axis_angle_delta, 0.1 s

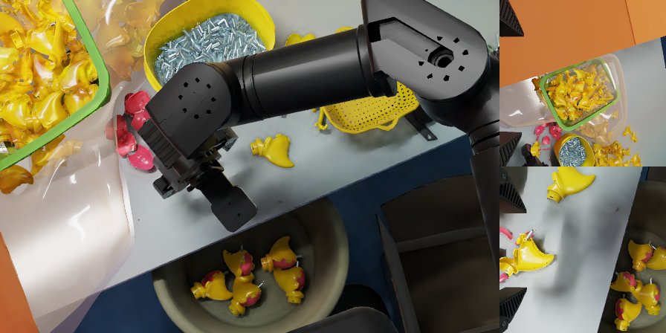R 412 5 43, 17 -12 -98, -32 93 -17, 91. L 371 345 524, 52 -15 -84, -26 -97 2, 108. Camera 150 16 1026, 23 -8 -97, -34 -94 0

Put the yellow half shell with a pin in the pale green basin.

right position: -0.1 -0.2 -0.3; gripper: 8.0
